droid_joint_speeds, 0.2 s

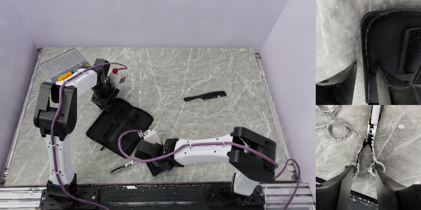R joints 72 98 52 -30 15 40, 114 -16 17, 32 17 -93, 49 -87 2, 34. L joints -13 119 83 -45 6 18, 380 210 18, 14 -15 -98, -52 -85 5, 30. Camera -167 25 960, 51 -4 -86, -2 -100 4

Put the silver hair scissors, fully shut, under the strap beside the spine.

[0.01, 0.03, 0.03, -0.03, 0.01, 0.01, 0.66, 0.00, 0.00, 0.00, 0.00, 0.00, 0.00, 0.66]
